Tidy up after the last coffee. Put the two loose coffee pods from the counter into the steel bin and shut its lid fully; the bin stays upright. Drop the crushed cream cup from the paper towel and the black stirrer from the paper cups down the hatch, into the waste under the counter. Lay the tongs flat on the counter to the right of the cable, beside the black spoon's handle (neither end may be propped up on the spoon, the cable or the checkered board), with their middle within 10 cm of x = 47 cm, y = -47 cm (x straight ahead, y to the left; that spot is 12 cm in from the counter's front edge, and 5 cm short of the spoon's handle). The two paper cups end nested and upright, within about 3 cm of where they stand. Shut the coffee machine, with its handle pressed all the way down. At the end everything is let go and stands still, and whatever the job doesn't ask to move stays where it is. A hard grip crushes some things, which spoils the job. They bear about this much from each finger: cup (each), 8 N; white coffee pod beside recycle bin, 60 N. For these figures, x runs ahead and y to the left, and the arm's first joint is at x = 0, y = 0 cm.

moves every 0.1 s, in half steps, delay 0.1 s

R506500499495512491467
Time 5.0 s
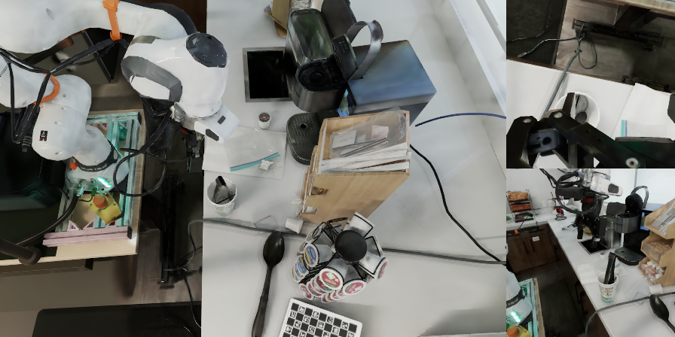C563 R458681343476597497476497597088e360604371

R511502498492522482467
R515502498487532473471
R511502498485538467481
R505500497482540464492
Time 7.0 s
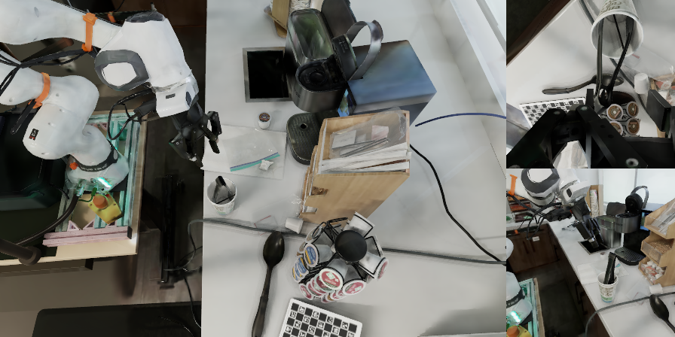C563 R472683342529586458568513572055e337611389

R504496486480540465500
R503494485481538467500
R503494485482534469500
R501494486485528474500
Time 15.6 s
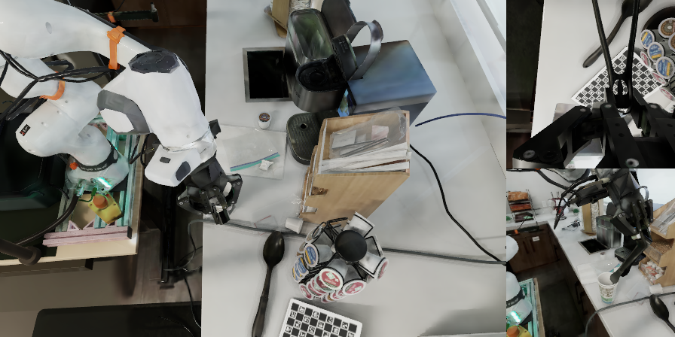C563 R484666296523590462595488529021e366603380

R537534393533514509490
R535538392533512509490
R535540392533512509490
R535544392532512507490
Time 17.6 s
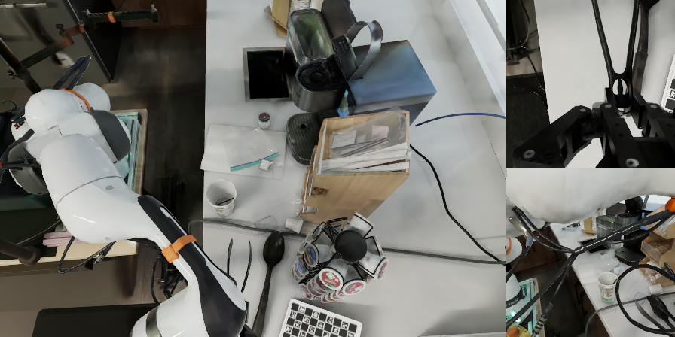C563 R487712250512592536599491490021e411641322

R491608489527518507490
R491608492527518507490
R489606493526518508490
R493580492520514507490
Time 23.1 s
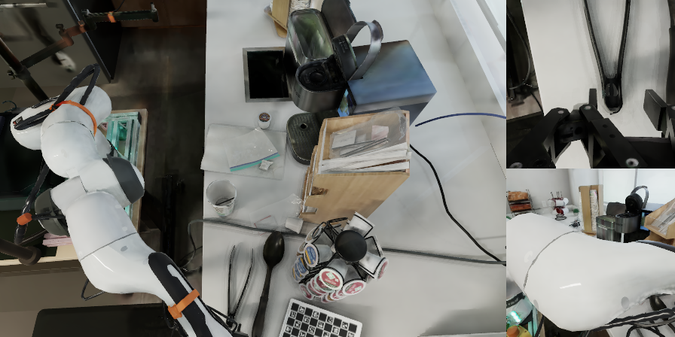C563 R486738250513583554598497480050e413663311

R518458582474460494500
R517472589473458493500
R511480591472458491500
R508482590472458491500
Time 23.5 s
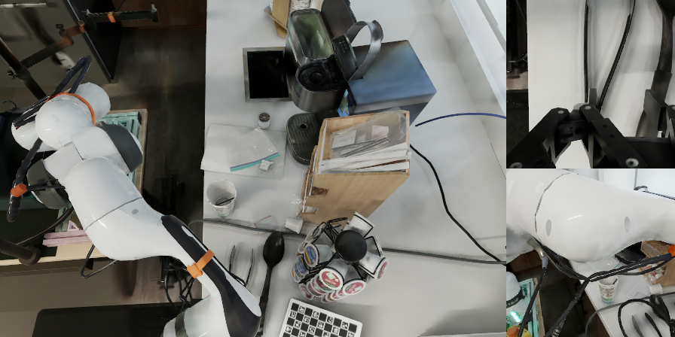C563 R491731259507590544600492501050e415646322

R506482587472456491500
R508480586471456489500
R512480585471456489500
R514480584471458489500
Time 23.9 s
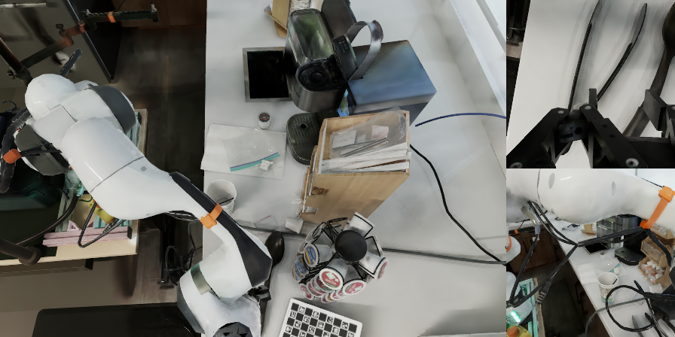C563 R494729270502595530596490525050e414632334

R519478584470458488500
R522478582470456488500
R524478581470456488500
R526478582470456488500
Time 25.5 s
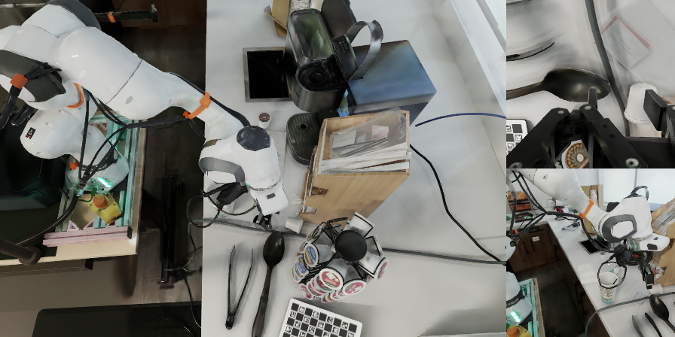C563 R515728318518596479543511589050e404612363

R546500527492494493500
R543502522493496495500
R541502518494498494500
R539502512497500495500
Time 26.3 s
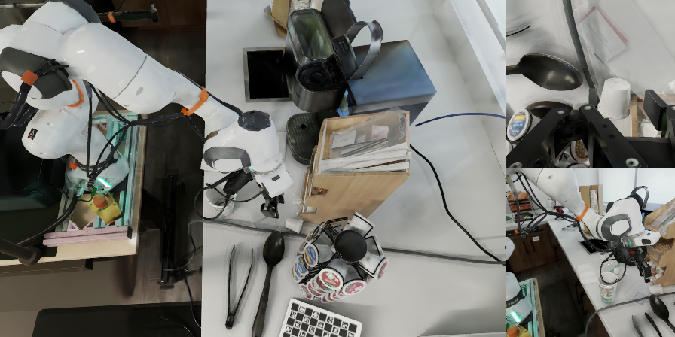C563 R519729325523594475535516592050e404612365

R539504507
R534504503500504496500
R531502498500506496500
R530502496500506496500
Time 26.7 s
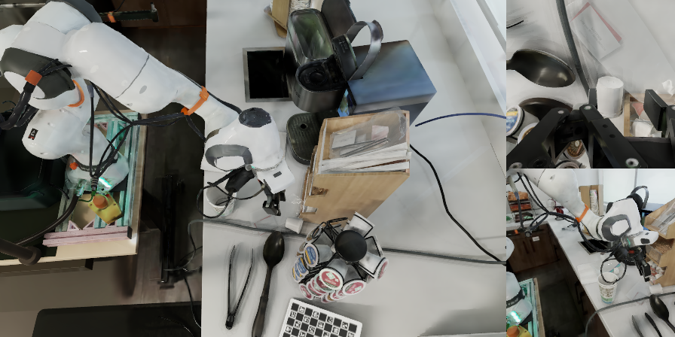C563 R520729327524594474533517593050e405612365

R530502496500506496500
R530502496501506497500
R528500496501506497500
R525500495
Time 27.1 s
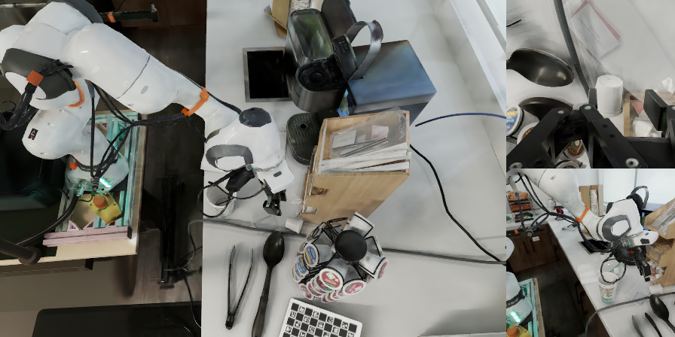C563 R521729327525593474534517592050e406612365

R519498496
R512500497
R503500498
hold
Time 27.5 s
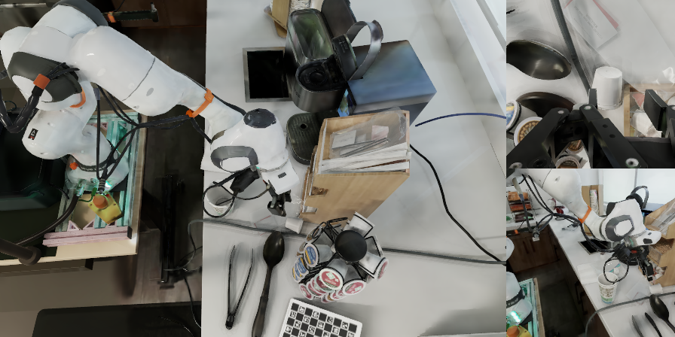C563 R525730326525593474536516592050e408614365

R493498500
R493498500
R493498500
R493496500
R495496499
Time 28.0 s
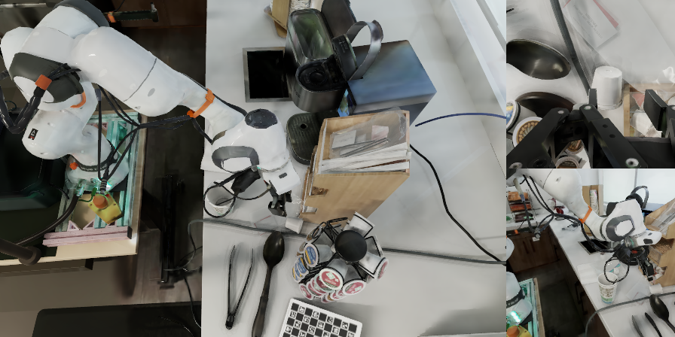C563 R525730326525593474536516592050e408614365

R496496500
R496496500
R496496500
R497496499
R497496499
R497496499
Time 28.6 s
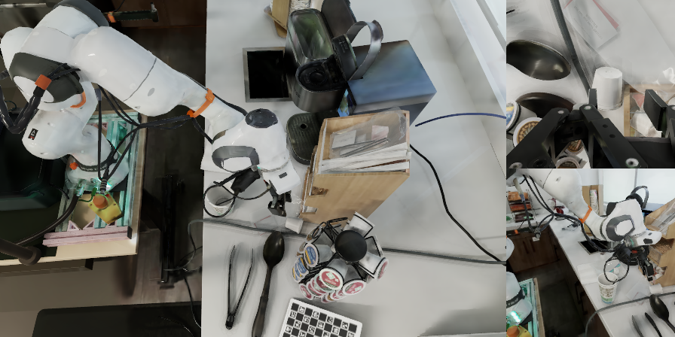C563 R524730326525593474536517592050e408614365

R497498499
hold
hold
hold
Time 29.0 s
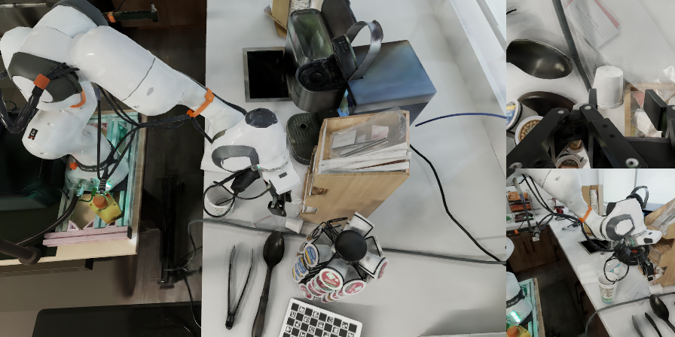C563 R524729326525593473536517592050e408614365

hold
R503524494494494501500
R508548486488488503500
R516570479487488501500
R524588474490492499500
R532588475496494498500
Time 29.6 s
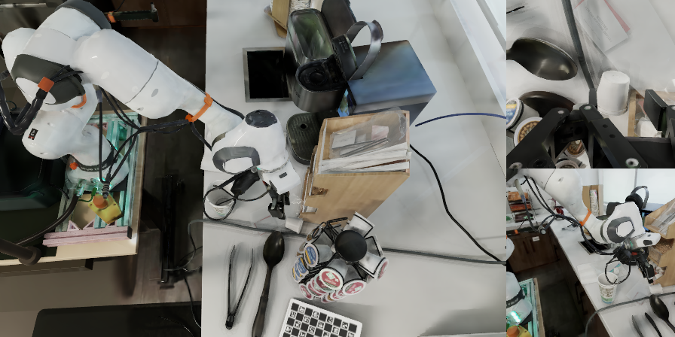C563 R524733324524592469531523592050e410615364

R535582477
R540562481
R542548485
R538532490
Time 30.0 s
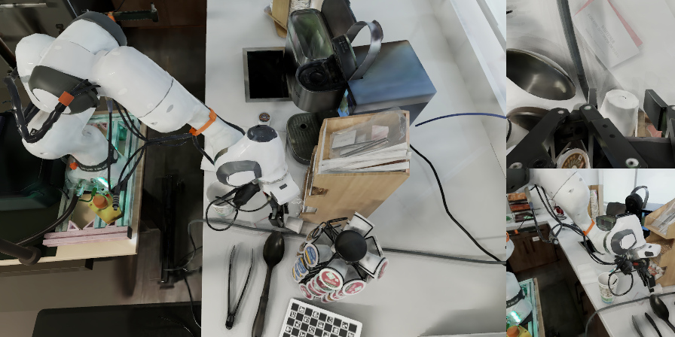C563 R524744321523592469529524593050e415619362

R533520493
R528514496
R525510495
R523510496
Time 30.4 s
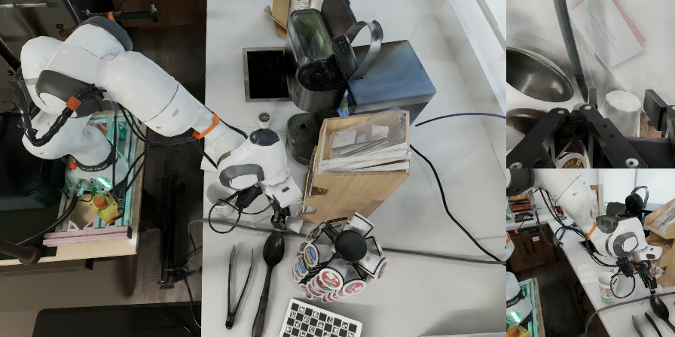C563 R526745321524592469529524593050e418621361

R523510496
R520512498500500496486
R516510500499500498486
R510506501499500498489
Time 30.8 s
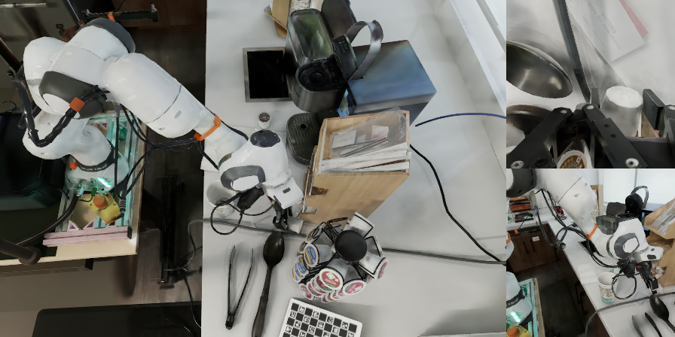C563 R528746320525592469529523593041e419622361

R504502500
hold
hold
R496498500
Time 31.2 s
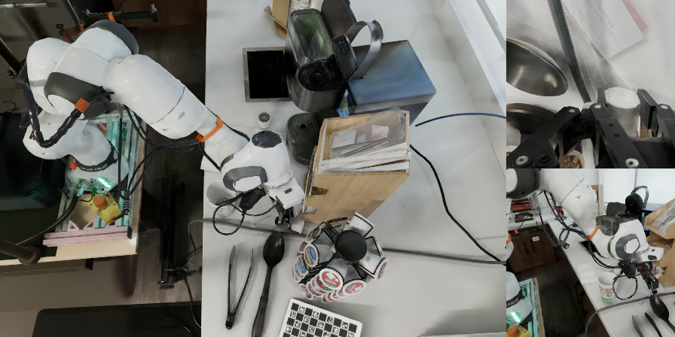C563 R529747320526591469530524593036e420622361

R496498500
R496498500
R496498500
R491476508
R484454516
R477432525
R468416532
R458412538
R451416540
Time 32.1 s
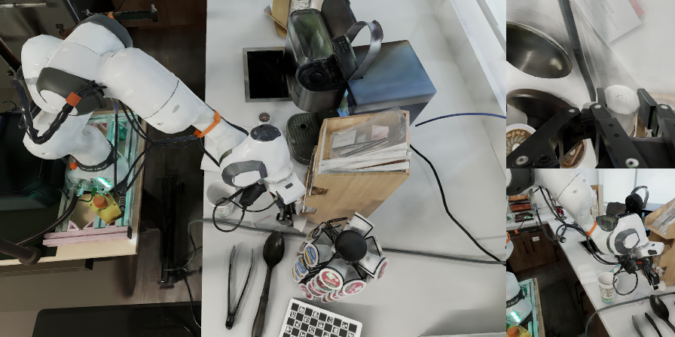C563 R530740321528590468530524592036e417620362

R455440533503502505500
R460466527504500507500
R465486520504500507500
R471498517504500507500
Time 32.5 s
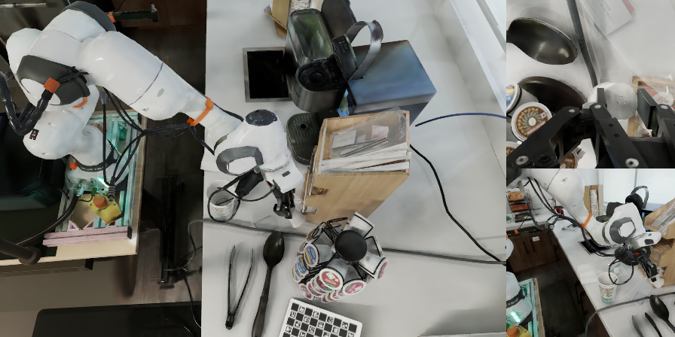C563 R528731324528590467531524592036e411615364

R474500515504500507500
R476498514504500507500
R479494512503498505500
R486492508
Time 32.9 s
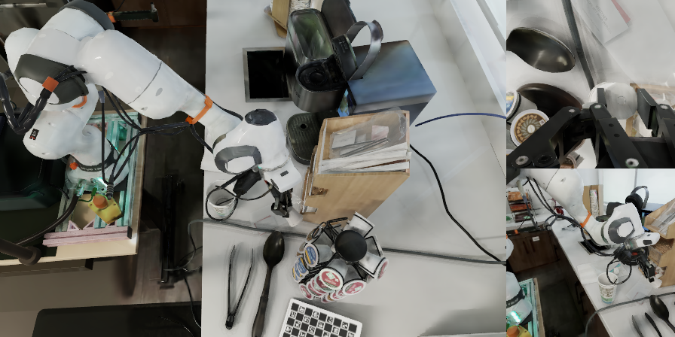C563 R526732325526591468531524592036e410615365

R490492503
R495496499
hold
R502502496
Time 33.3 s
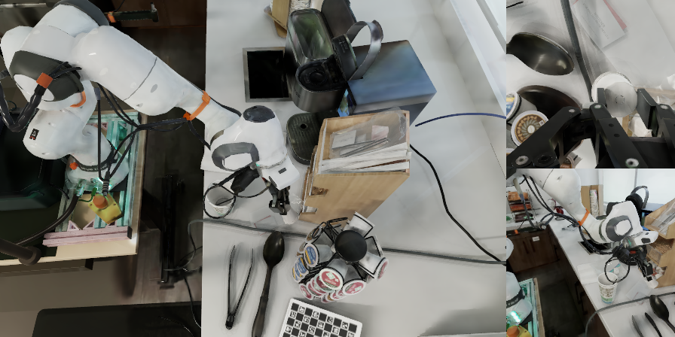C563 R524730326526591468529524593036e408614365

R504504495
R504502495
R505502497
R506502499
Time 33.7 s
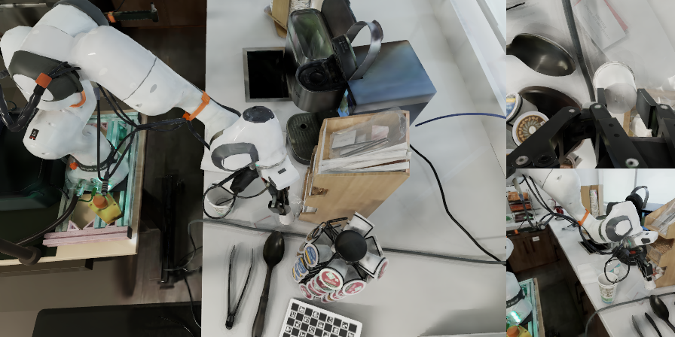C563 R524730326526591468529524593036e408614365

R504502500
R504502500
R506502499
R506502499
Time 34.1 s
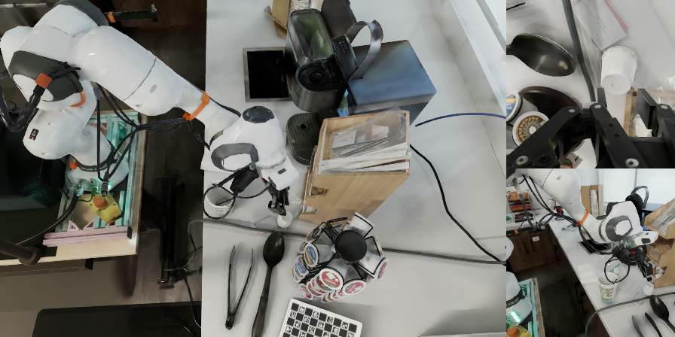C563 R524730326526591468529524593036e408614365

R506502499
R506502499
R506502499
R506502499
R506502499
R504510495511492503519
R504516491522484506519
R504524486532476507516
R505528481535474508506
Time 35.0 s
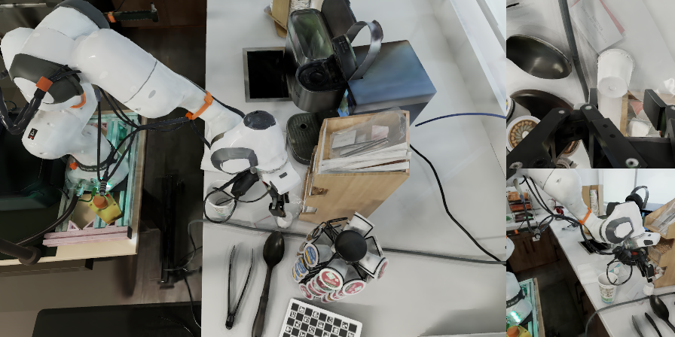C563 R524732326525594476525518595052e409614363

R509544483532474507500
R512560489527476507500
R515564498517484506500
R518566503510490506500
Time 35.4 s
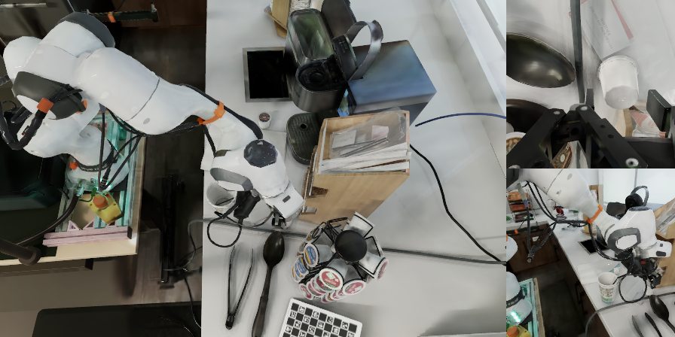C563 R524738323524597494513503599055e411617357

R517552506506496503500
R516540507
R513522502
R509508499
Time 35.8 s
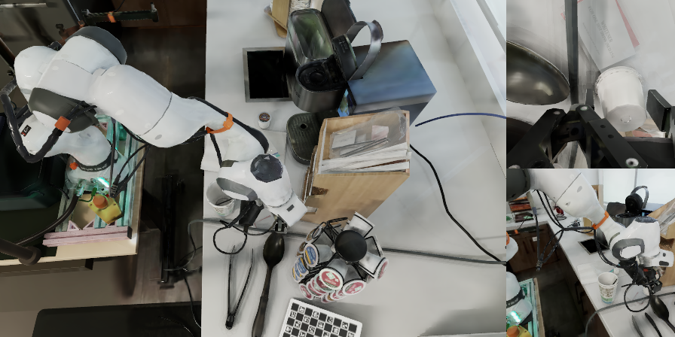C563 R526746323522597498510500599055e416622353

R506500499
R504498500
hold
hold
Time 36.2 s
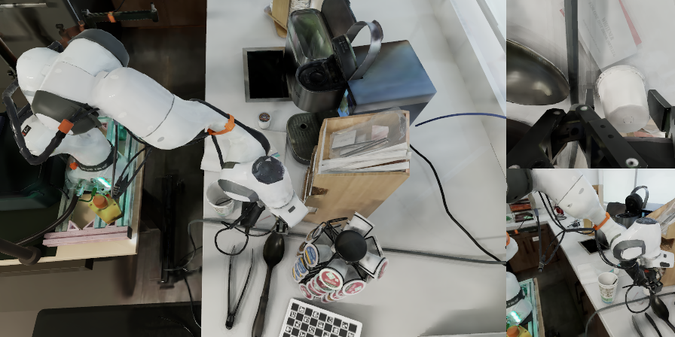C563 R526747323522597498510499599055e417622353

R501500502500500500482
R501500502500500500482
R501500502500500500486
hold
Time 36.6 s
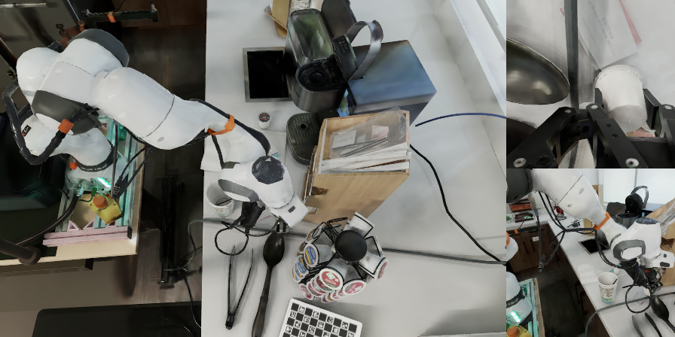C563 R526747323523597498510499599039e417622353

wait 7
R494476501
R489454502
R482430501
R471412503
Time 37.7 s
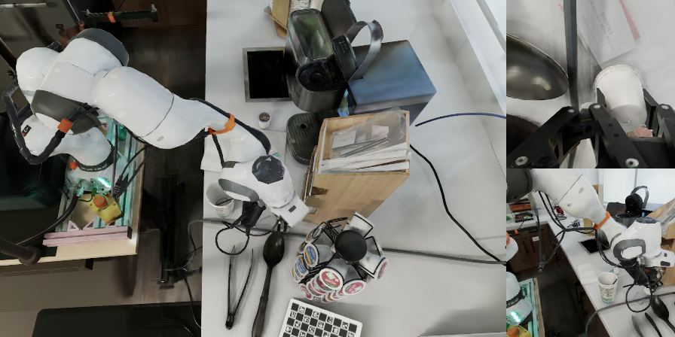C563 R527745323524597498510499599037e416622353

R463406503
R458408503
R458434503
R460462502
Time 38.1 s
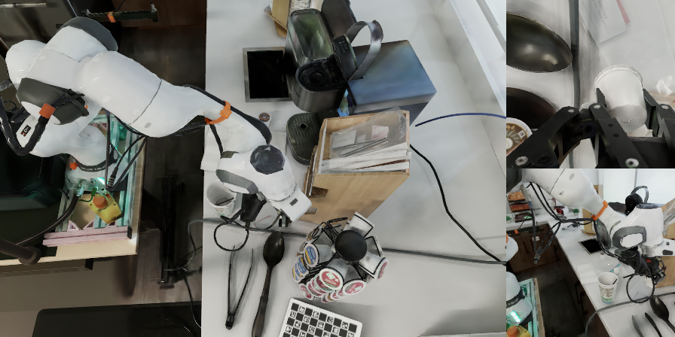C563 R527733323525597498510499599037e412618356

R463484503
R464496502
R466498501
R470494501
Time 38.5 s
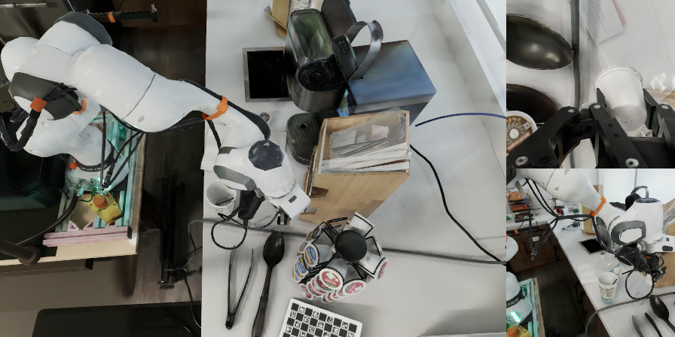C563 R526731324524597498510499599037e409616357

R479490500
R489490502
R497494502
hold
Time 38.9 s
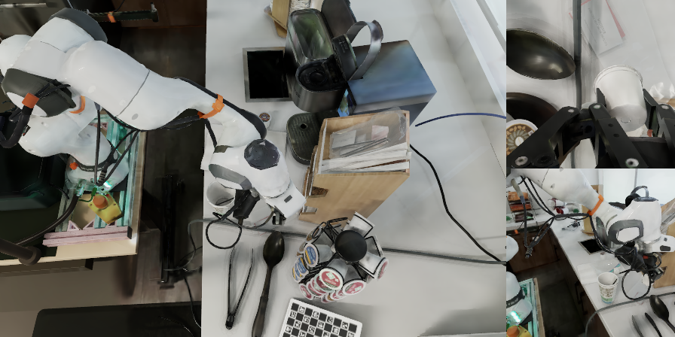C563 R522730324523597498510499599037e407615358

R503502501
R503504498
R505504497
R505504497
R505502497
R505502497
R505504497
R506502499
R506502499
R506502499
R506502499
R506502499
R506502499
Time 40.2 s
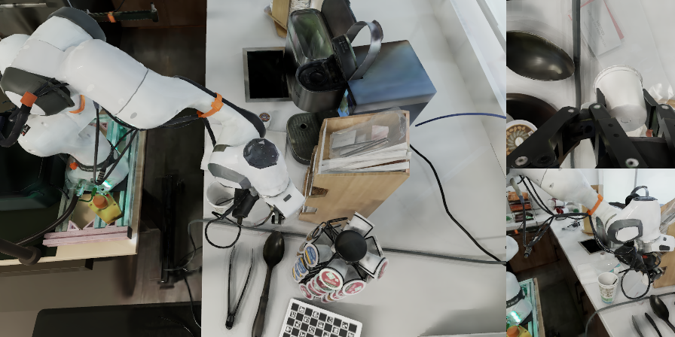C563 R522730324522597498510499599037e407615358

R506500499
R506500499
R504500500
hold
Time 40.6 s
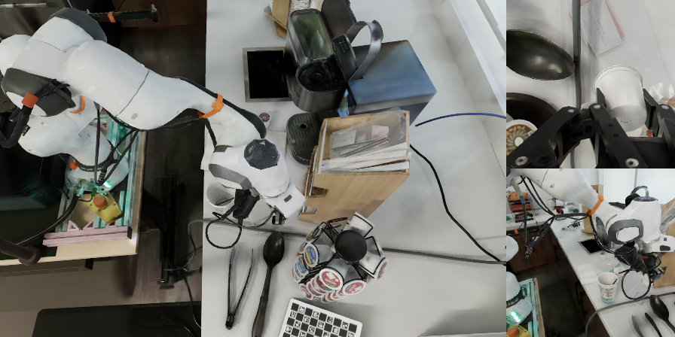C563 R522730324522597498510499599037e407615358

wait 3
R495480519500498500500
R490460538
R483442558498496501500
R472426572498496501500
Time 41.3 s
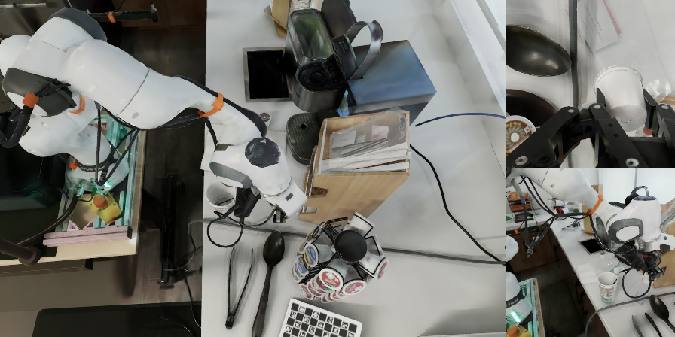C563 R524728325523597499509499600037e407614359

R460418579499496503500
R451418579
R447424579500498504500
R445428580500498504500
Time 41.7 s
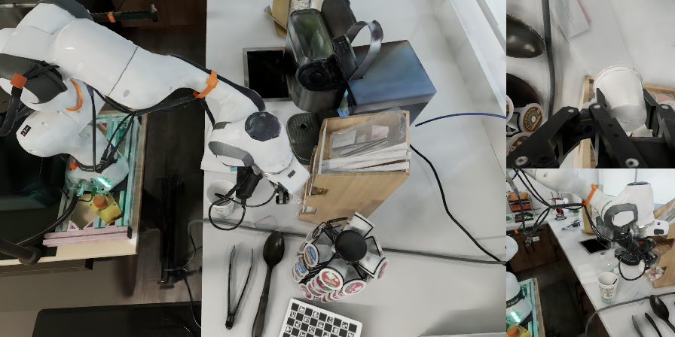C563 R524718336524597499506499600037e402611364

R446434582500498504500
R449438583500498504500
R450442585498498504500
R452444585498498504500
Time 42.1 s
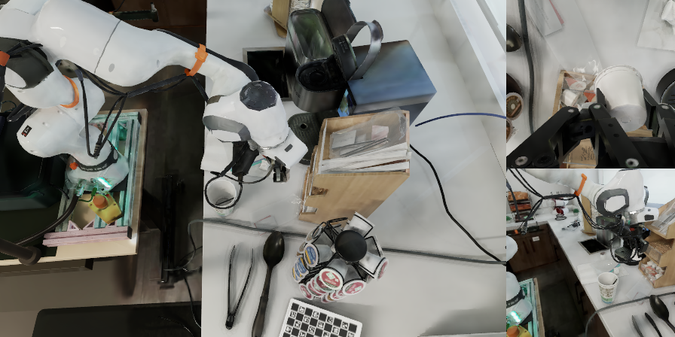C563 R521708347524597500503499600037e395608369

R453448587499498503500
R455450586500498504500
R458454587
R460458586498498504500
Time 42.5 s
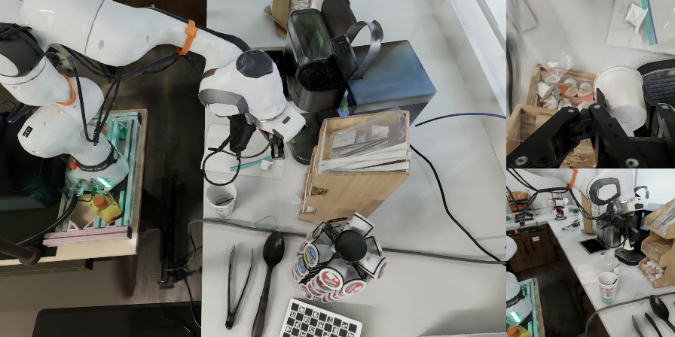C563 R519700360524597501499499600037e390606374

R463460588
R466464589499498503500
R469466590
R470468589500498504500
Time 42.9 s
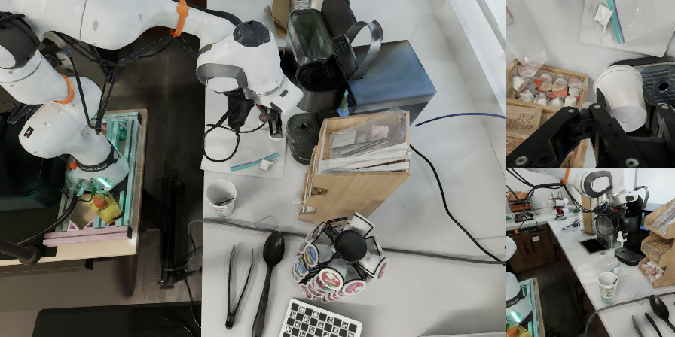C563 R518695374524597501497499600037e386605378

R475468588
R479468591499498505500
R482468589
R484468588498498504500
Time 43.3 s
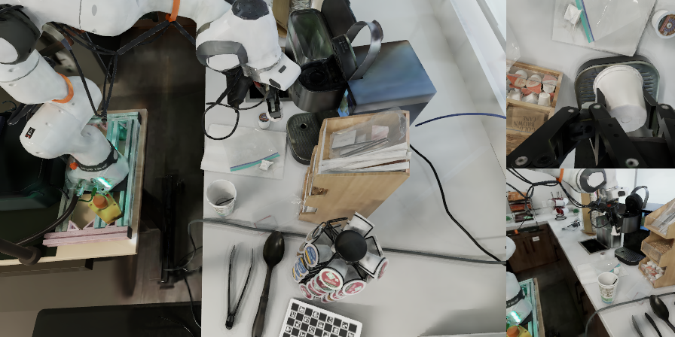C563 R517691388523597503494499600037e385605380

R487470586
R490470582497498502500
R494472582495498503500
R500476581495498503500
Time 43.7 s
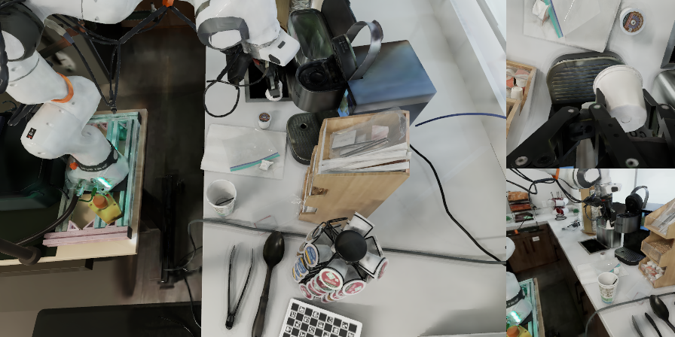C563 R516686403523597504492498600037e385605382

R508480581496498505500
R515484582496498505500
R522486582496498505500
R529488582496498505500
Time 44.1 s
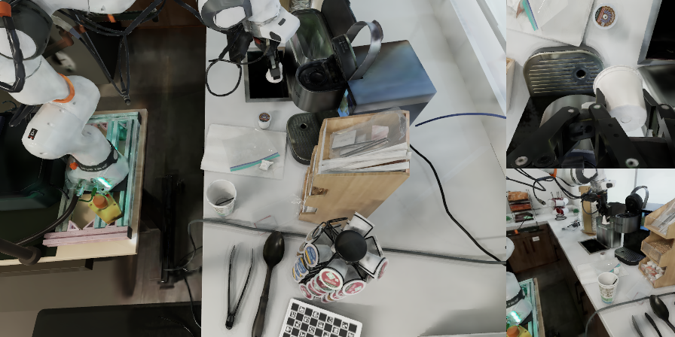C563 R517683417523597504489498599037e387605383

R534490582496498505500
R538492582496498505500
R544494581496500505500
R549496580496500505500
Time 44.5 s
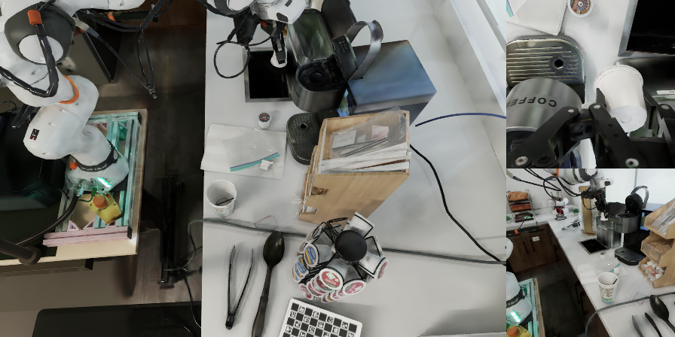C563 R521681430523597504486499599037e395608382

R553498580
R558498580498500504500
R562500580
R566500578498500504500e598566538
